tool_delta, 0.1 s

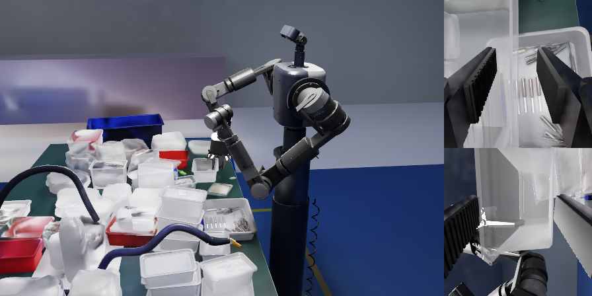R -64 727 1772, -25 -22 -94, 3 97 -24, 59. L -17 701 1685, -10 87 49, 99 12 0, 34. Camera 962, 0 34 94, 100 0 0

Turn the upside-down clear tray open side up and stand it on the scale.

R500500500500500500492 L500500500500500500499
